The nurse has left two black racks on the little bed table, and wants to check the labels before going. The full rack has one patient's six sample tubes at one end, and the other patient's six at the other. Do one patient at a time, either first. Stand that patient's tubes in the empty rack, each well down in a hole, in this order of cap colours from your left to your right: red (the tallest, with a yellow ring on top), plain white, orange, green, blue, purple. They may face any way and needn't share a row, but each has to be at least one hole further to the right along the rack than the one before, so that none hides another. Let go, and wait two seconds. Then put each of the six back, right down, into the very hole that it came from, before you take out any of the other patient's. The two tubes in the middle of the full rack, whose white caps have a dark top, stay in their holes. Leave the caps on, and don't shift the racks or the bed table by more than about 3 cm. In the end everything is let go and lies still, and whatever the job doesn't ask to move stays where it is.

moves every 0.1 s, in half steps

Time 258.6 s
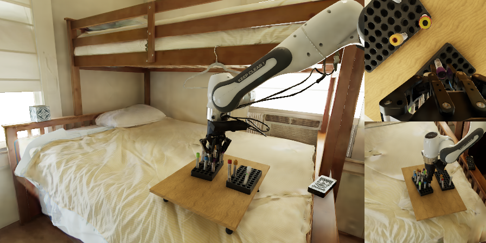C513 R538584443500600500404500473028e615470364

R504500495500500500510
R504484495
R505468494
R505438494
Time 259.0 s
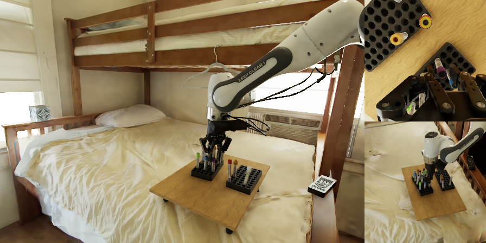C513 R538583443499600501404500473034e615469363

R508414491
R534414466497500500500
R558422444495500503500
R591450414494500508500
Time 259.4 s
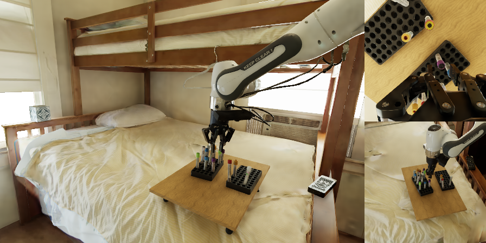C513 R540573443499600503404500472034e618465359

R618472391492502509500
R624488384495502512500
R619496386498502512500
R599500401499502510500
